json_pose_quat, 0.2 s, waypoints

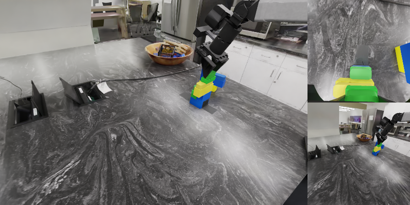R 423 -84 167, 43 -12 -90, -28 -96 0, 55. Camera 288 568 460, 43 -69 -58, -84 -54 2
{"arm": {"position": [0.423, -0.084, 0.167], "rotation": [0.031, 0.963, -0.140, 0.226], "gripper": 0.055}}

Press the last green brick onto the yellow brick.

{"arm": {"position": [0.423, -0.085, 0.171], "rotation": [0.037, 0.961, -0.143, 0.234], "gripper": 0.045}}
